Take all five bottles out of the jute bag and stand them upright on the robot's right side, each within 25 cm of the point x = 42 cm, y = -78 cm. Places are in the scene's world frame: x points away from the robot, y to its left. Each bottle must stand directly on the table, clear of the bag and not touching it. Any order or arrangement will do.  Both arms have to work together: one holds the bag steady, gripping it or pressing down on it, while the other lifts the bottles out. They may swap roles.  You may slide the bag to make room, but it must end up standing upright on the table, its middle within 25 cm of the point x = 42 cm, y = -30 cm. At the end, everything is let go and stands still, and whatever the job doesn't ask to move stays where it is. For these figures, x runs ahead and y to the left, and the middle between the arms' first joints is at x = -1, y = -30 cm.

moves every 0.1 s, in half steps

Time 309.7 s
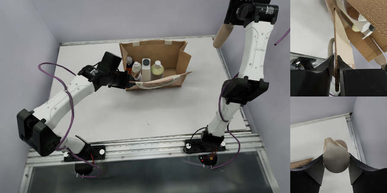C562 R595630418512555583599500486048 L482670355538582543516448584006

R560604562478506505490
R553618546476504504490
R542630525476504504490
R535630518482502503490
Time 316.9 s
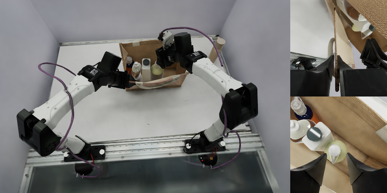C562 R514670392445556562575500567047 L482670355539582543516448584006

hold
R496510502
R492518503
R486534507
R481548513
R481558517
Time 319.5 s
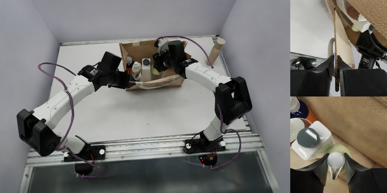C562 R510682394444554562574500567034 L482670355539582543516448584006

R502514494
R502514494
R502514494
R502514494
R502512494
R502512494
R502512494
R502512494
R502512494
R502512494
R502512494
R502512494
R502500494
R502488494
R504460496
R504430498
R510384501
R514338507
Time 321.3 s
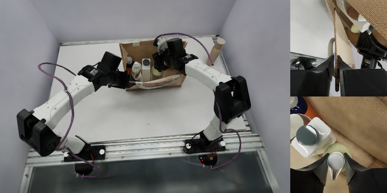C562 R511682392447564556574502567034 L482670355539582543516448584006

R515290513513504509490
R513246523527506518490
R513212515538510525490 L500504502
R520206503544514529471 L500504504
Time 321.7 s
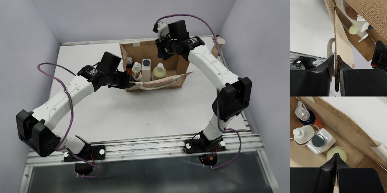C562 R511659394448564557574501567000 L482669355539581543517448584006

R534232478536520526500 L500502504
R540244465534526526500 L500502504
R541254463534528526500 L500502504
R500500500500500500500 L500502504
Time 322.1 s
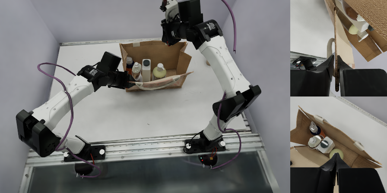C562 R515632392449555567580500561000 L482669355539581543517448584006

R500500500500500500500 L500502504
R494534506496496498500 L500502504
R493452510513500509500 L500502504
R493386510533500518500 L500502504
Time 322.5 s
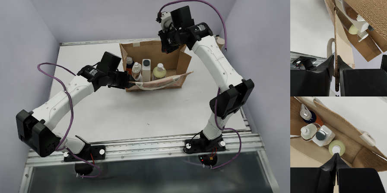C562 R515650391455570556580503561000 L482669355539581543517448584006

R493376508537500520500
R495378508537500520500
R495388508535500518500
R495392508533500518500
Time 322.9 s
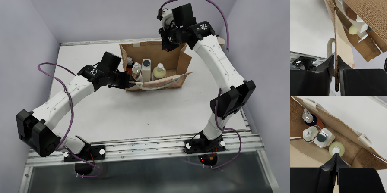C562 R515645391454566559579502561000 L482670355539582543516448584006

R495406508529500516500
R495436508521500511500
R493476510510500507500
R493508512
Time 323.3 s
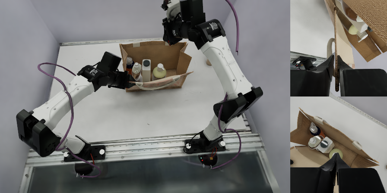C562 R515632391450554567579499561000 L482670355539582543516448584006

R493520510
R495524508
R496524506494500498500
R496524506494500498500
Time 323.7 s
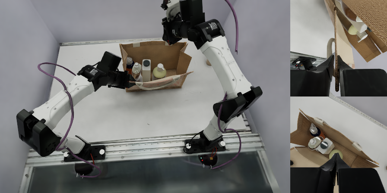C562 R515632392449554567579499561000 L482669355539582543516448584006

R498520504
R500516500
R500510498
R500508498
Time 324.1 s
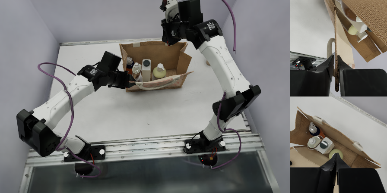C562 R514634392450556566579499561000 L482669355539582543516448584006

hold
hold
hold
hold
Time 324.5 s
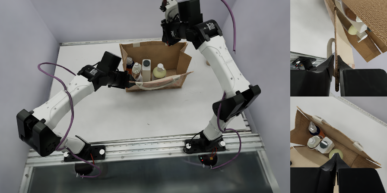C562 R514635392450556566579499561000 L482669355539582543516448584006

hold
R500514496500500500514
R502530494500498500507
R503556490500496500513
R505556484504494502500
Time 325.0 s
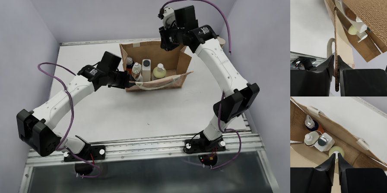C562 R514647391451562562579501561010 L482669355539582543516448584006

R505552484510494505517
R505550488514492507512
R503554492516492507519
R502560496516492507512
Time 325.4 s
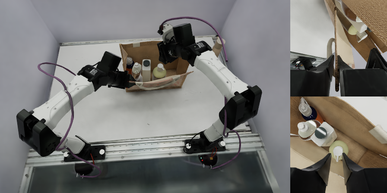C562 R515663387449564558577503563030 L482669355539582543516448584006

R502552502516492507516
R502540506516492507508
R501518510518494507509
R501504510518494505505
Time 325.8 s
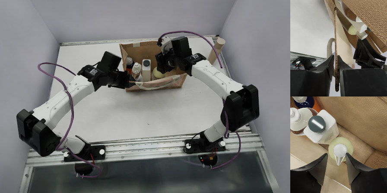C562 R515676385447563556575504566044 L482669355539582543516448584006

R503484510516496505500
R505474510514496503500
R505468508512498503500
R508470507512498503500
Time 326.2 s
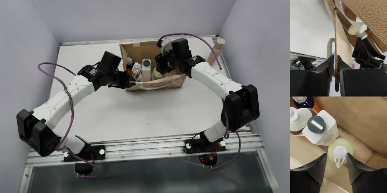C562 R514677385446562557574503567046 L482669355539582543516448584006

R508472505510498503500
R508474505510498503500
R510476505508500503500
R508486505
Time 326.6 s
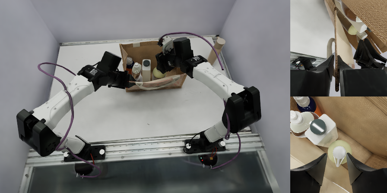C562 R515673386444558559574502568046 L482669355539582543516448584006

R506498502
R502506500
R502508498
R502506500
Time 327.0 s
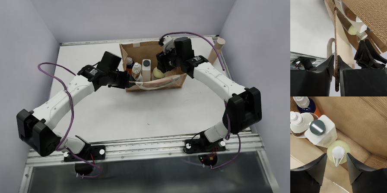C562 R515673386444558560574501568046 L482669355539582543516448584006

R500504500
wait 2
R498512504
R495520508
R493536514
R489552519
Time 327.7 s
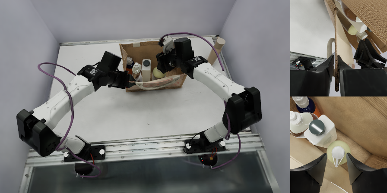C562 R515674387444557560574501568046 L482669355539582543516448584006

R487564521
R487570521
R489556517
R491542513
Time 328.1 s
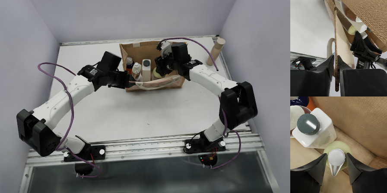C562 R514683388445559559574502567046 L482669355539582543516448584006

R491528511
R493528508
R496526504498500498491
R496526502496500498491
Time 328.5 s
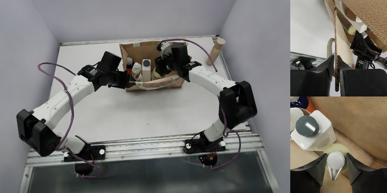C562 R513683389443556561573501568042 L482669355539582543516448584006

R498526502494500498493
R500530498492502495500
R500532498492502495500
R500532498492502495500
R500530498492502495494
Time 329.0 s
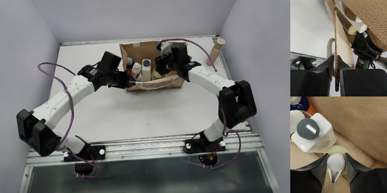C562 R512683390442554561573501568038 L482669355539582543516448584006

R502528494492502495494
R507528492490502493490
R509528491490502493493
R511528491490502493488
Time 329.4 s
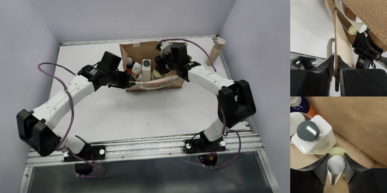C562 R512683391442553561573501568033 L482669355539582543516448584006

R511528489490502493489
R511528489490502493468
R509528489490502493468
R509528489490502493468
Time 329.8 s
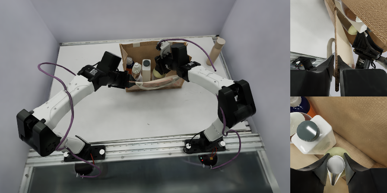C562 R512683391442553561573501568033 L482669355539582543516448584006

R511528491490502493490
R511528491490502493490
R511528491490504493490
R509528491490502493490
R509528491490502493490
R511528491490502493490
R511528491490502493490
R511526491490504493490
R511526491490502493490
R511526491490502493490
R511526493492502493490
R509526491490502493490
R509526491490502493490
R511526491490502493490
R511518491490502493490
R511512491490502493490
R509498491490502493490
R509484491492502493490
R510452495492502493490
R514420499494502496490
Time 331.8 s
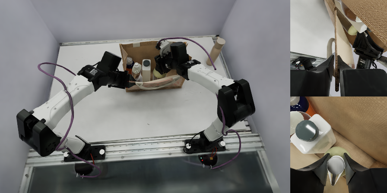C562 R513683391444558559574502568033 L482669355539582543516448584006

R515378511
R511334519
R507290520513498511490
R499254518523500518490
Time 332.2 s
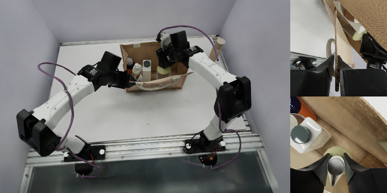C562 R517674393452569554576502565033 L482669355539581543517448584006

R492234503532502524490
R488228495538506527490
R489226485542512529490
R491224479544516531490
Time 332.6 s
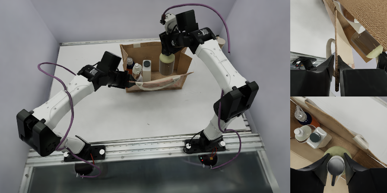C562 R519649392455566560580501560033 L482669355539581543517448584006

R486236473546516531490
R484250471546514533490
R486286473542510531490
R490312475540508529490
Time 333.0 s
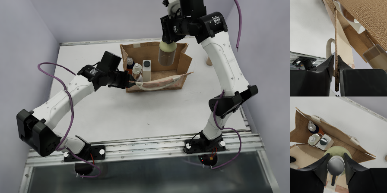C562 R518628389457560567584500554033 L482669355539581543517448584006

R493348484536506526490
R493368486536502526490
R491378489536500526490
R488374493540498529490
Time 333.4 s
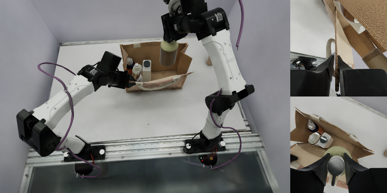C562 R519627388460563567586500552033 L482669355539581543517448584006

R484370497542496529490
R482366499544496531490
R482368499544496531490
R484378501542496527490
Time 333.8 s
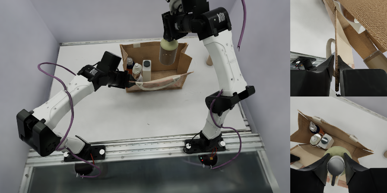C562 R518624387459560568586500551033 L483669355539581543516448584006

R488394505536496524490
R489414511531496520490
R487440519523498516490
R486470527515500509490
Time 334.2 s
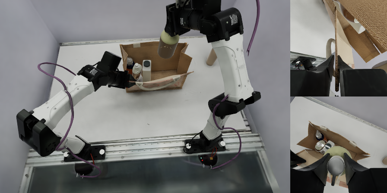C562 R518611384453547574585501553033 L483669355539581543516448584006

R488490527510500505490
R490496525508500503490
R493500522
R495508516
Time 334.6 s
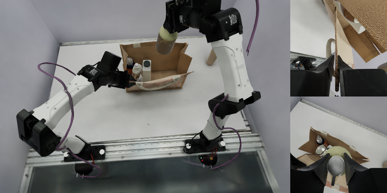C562 R517609387452543576585501553033 L483669355539581543516448584006

R497512510
R499514508
R502510504
R502506502
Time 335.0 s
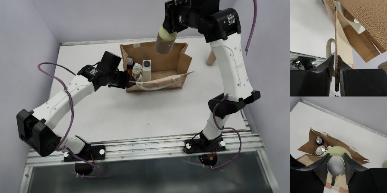C562 R516610387452543576585501553033 L483669355539581543516448584006

R500504500
R500504500
R500504500
R500504500
R500504500
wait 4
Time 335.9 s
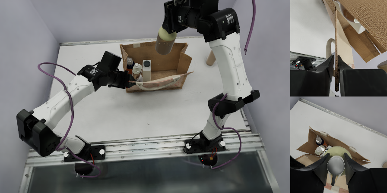C562 R516611388452544576585501553033 L483669355539581543516448584006

R502498496
R502498496
R526498504500508500490
R549496509500514500490
R593496520502526500490
R629496527502536500490
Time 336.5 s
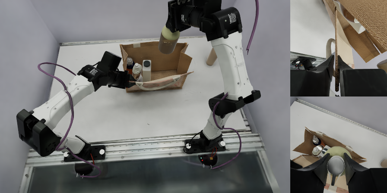C562 R522612391457545578588501548033 L483669355539581543516448584006

R658496529504544500490
R671482527508548503490
R673472525512550503490
R672468529514550503490
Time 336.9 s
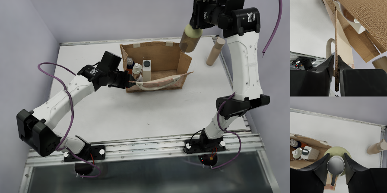C562 R549613397477547585597501525033 L483669355539581543516448584006

R668482531512550503490
R666496531510548501490
R662520529504546500490
R657538526502544502490
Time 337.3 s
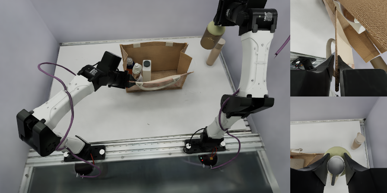C562 R575616402499547588600500501033 L483669355539581543516448584006

R643562520498538502490
R631582515496534502490
R610598505494526502490
R594600498494520502490
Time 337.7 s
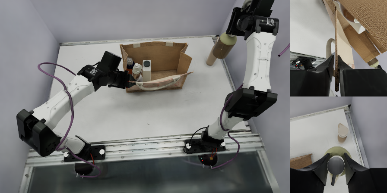C562 R596636405514557581598501483033 L483669355539581543516448584006

R578600495498516502490
R569600495500512500490
R552602495502508498490
R540604499504504498490
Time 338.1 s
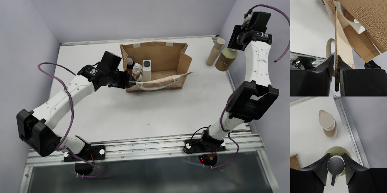C562 R608659404519564574597501475033 L483669355539581543516448584006

R522604501510502497490
R512604501514500497490
R504588502516500495490
R504570504516500495490
